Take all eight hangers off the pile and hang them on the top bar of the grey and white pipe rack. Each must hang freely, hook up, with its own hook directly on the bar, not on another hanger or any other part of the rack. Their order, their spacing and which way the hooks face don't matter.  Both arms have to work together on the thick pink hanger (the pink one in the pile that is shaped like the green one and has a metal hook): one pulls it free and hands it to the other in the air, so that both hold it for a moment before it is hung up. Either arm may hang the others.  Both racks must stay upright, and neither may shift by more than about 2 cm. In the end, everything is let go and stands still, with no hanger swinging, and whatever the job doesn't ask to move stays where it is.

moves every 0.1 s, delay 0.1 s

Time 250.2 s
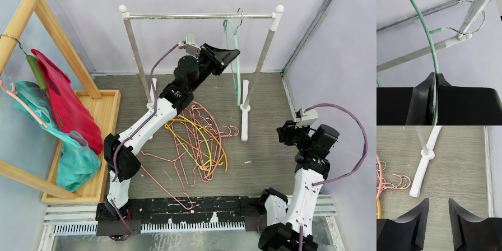C562 R597684346488543590599501513034 L541621384567480572506406468006

L505508501
L505509501
L505510501
L505509502
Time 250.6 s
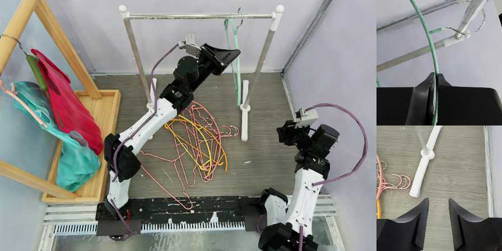C562 R597684346488543590599501513034 L541621384567478571505406466006

L504508502
L503507503
L501505502
hold
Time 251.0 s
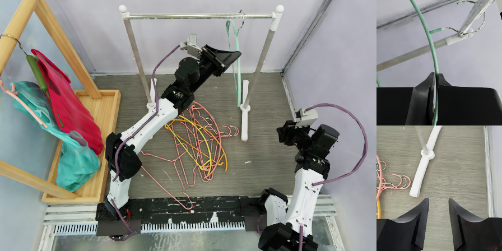C562 R597684346488543590599501513034 L542623384568479570505406467006

hold
hold
hold
L500499500500500500527
L500499500500500500527
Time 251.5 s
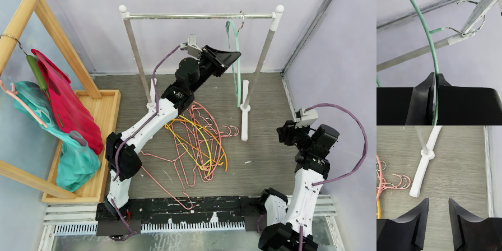C562 R597684346488543590599501513034 L542623385568479570505406467007

L500499500500500500524
hold
hold
hold
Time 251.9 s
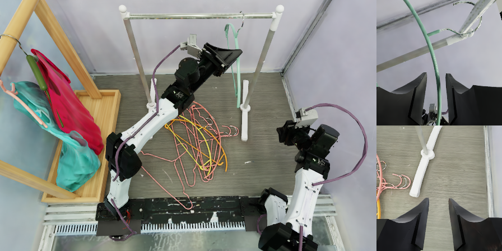C562 R597684346488543590599501513034 L542623385568478570504406466031

hold
L492502497
L485504494
L477506490
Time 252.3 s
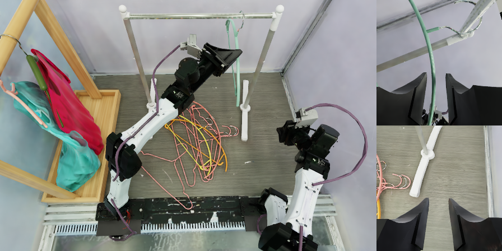C562 R597684346488543590599501513034 L542624385568479570505406467031

L470496485
L468496478502499502500
L469498475503499505500
L477496478503499504500
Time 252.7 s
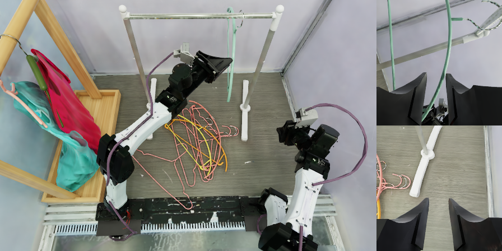C562 R597684346488543590599501513034 L535633384568487572510404473032

L483506481503498508500
L487519485502497512500
L488528487500497515500
L487534487499496517500
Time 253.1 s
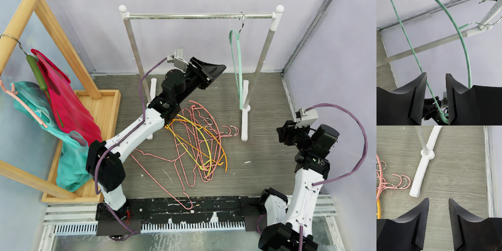C562 R597684346488543590599501513034 L530637379568491573516405474032

L486536486499495519500
L486535485499495519500
L485537486498494520500
L485539486498493520500
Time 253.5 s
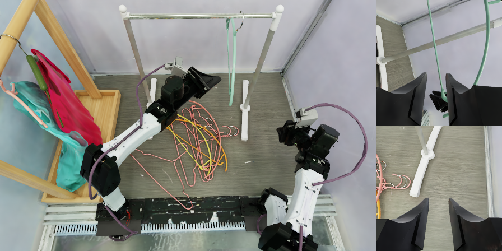C562 R597684346488543590599501513034 L527649377567505574531408478032

L487538485498494520500
L487541484497494521500
L486541485497494522500
L485538486498494520500
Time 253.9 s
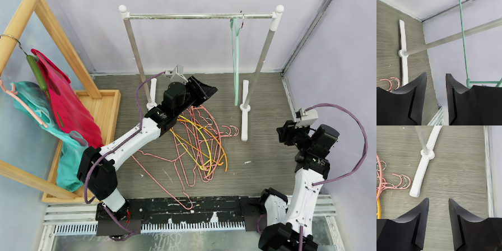C562 R597684346488543590599501513034 L524661374562519576547413484032

L484540486498494521496
L483541486498494522500
L484535487498494521500
L484537486498494522500
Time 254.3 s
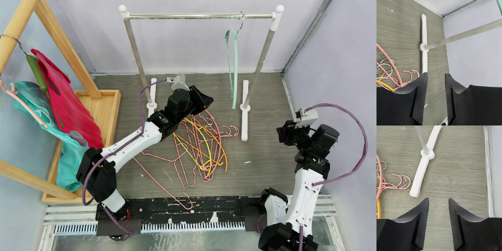C562 R597684346488543590599501513034 L522674371554533577561422490029

L483540486497493523500
L483537487497494521500
L482543487496494523500
L481548487496493525500
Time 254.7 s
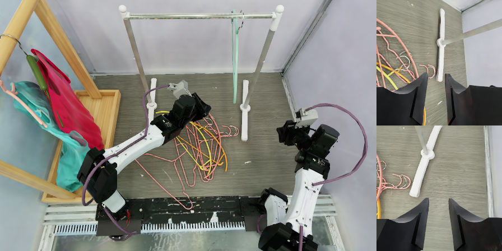C562 R597684346488543590599501513034 L520682367545543578573432495029

L483544489496494523500
L483552487495494526500
L482556487493493529500
L483546490495494525500
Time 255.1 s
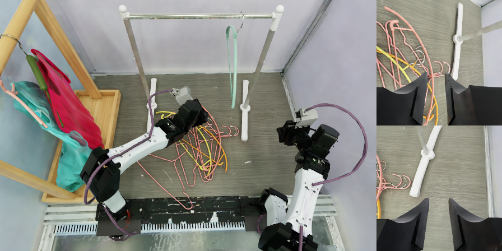C562 R597684346488543590599501513034 L517692365534553578583444501029

L483544489495494526495
L484534491496494524495
L486525493498495521500
L488522493498495521500
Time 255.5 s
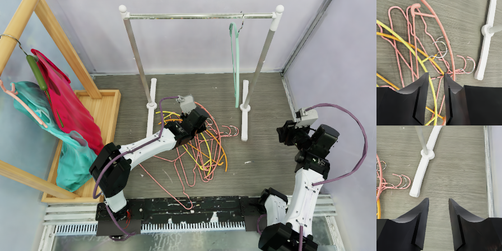C562 R597684346488543590599501513034 L515706361518565574593463509024

L487520493498495521500
L488517495498495520500
L488515494499495518500
L488510495499496515500
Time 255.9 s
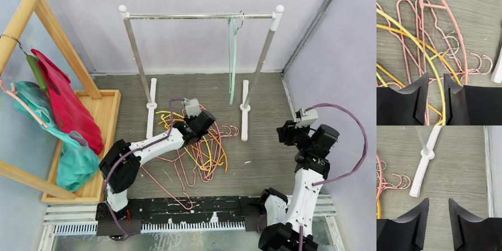C562 R597684346488543590599501513034 L514712360509569572596475511024

L488508495500495514500
L490505496500495514500
L492506496500495515500
L492508494499495516500
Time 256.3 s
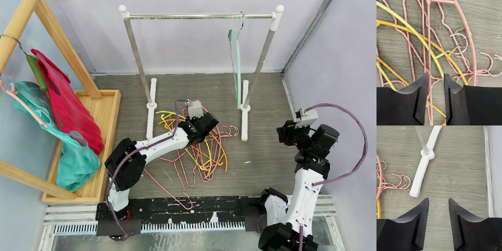C562 R597684346488543590599501513034 L514715359501571571598485514024

L490509493498495516500
L488506494499495514500
L487503495500496511500
L487499496501497509500
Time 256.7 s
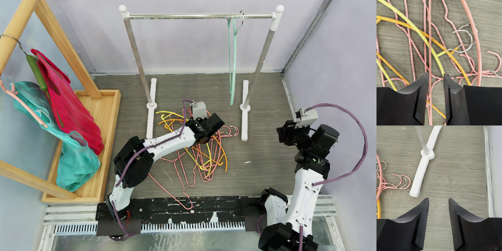C562 R597684346488543590599501513034 L514718359494573568598492516024

L489497497502498508500
L491497497502498507500
L492497498502498507500
L493497498502498506500
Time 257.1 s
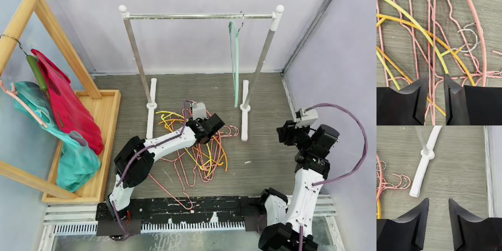C562 R597684346488543590599501513034 L513718358492573568598495517024

L495498499502499504500
L496500500501499503500
L497501500
L499502500
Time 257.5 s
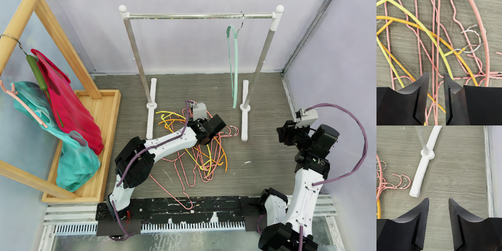C562 R597684346488543590599501513034 L511717358488571569598499518024

hold
hold
hold
hold
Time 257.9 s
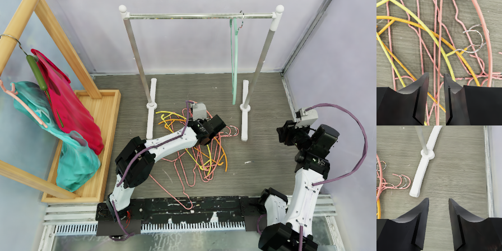C562 R597684346488543590599501513034 L511717358487571569598500519024

hold
hold
hold
hold
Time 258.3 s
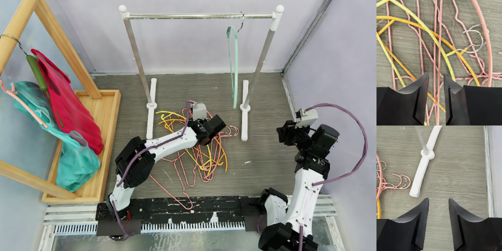C562 R597684346488543590599501513034 L511717358487571569598500519024

hold
hold
hold
L502509500
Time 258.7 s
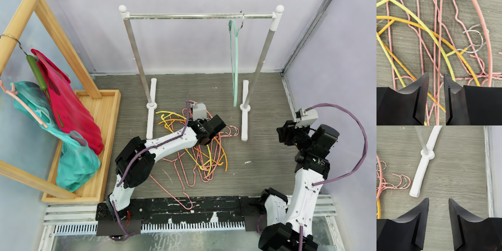C562 R597684346488543590599501513034 L511717358487571569598500519024

L503516500
L503520500
L501523499499501501500
L499523497
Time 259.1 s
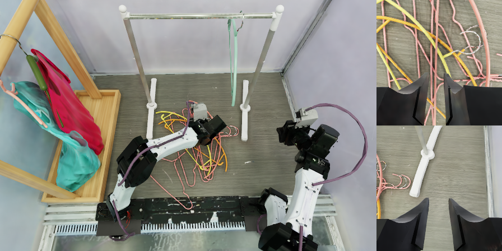C562 R597684346488543590599501513034 L512719359488571570598499519024

L498521497
L498518496
L497517496
L497517496
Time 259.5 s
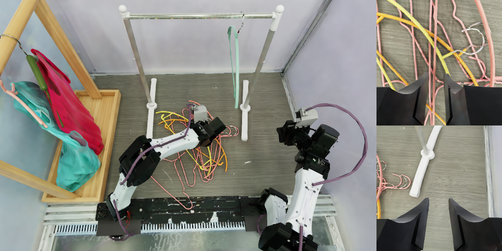C562 R597684346488543590599501513034 L513724359488571570598499519024

L497518496
L496517495
L496513495
L496510495
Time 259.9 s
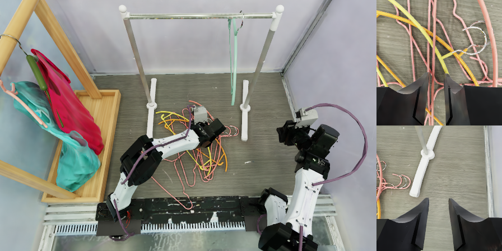C562 R597684346488543590599501513034 L513726359488571570598499519024

L496508495
L496508495
L496508495
L496507495
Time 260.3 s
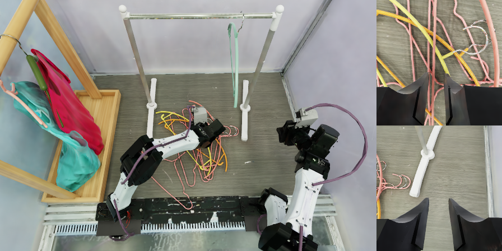C562 R597684346488543590599501513034 L513727359487571570598499519024

L498504497
L499502498
hold
hold
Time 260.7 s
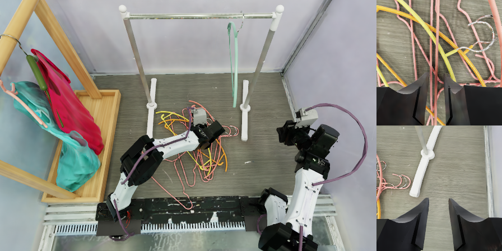C562 R597684346488543590599501513034 L512728358487571569598500518024

hold
hold
hold
hold
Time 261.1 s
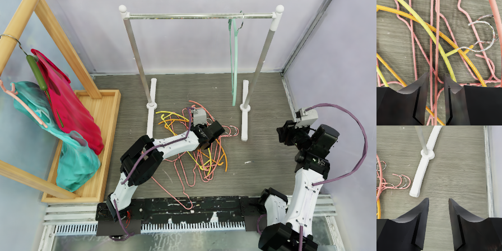C562 R597684346488543590599501513034 L512728358487571569598500518024

hold
L500499500499500500475
L500499500499500500475
L500499500499500500485
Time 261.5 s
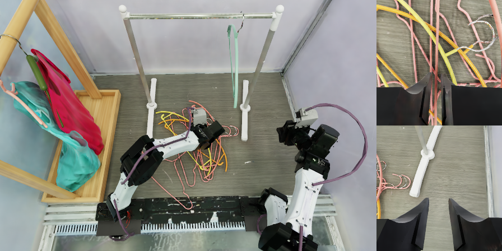C562 R597684346488543590599501513034 L512728358487571569598500518009

hold
hold
hold
L500492500
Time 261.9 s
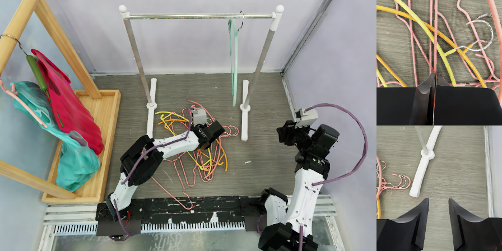C562 R597684346488543590599501513034 L512728358487571569598500518004

L500484500
L500476501
L500468502
L500460503
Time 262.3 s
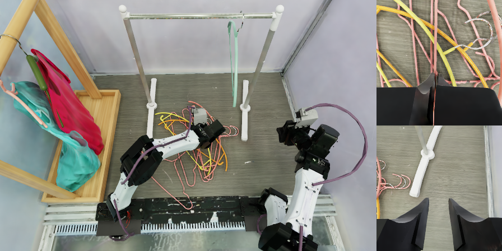C562 R597684346488543590599501513034 L512727357486573567598502518004

L500453503503499498497
L500446503503499497497
L500440503504499497497
L500450503504499497497
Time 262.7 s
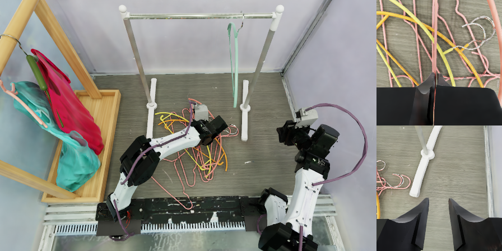C562 R597684346488543590599501513034 L512720357485574566598504517004

L499462502504499497497
L497476501503499498497
L497482501503499498497
L499481502503499497497
